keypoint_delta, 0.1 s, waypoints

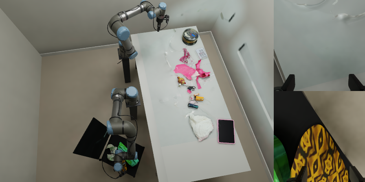R -177 2104 4, -1 100 0, -85 0 -53, 70. L 240 1568 1430, -1 100 0, -11 0 -99, 88. Camera 1866, 0 92 39, 100 0 0

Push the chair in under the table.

R502501492509500494491500508 L500500500500500500500500500
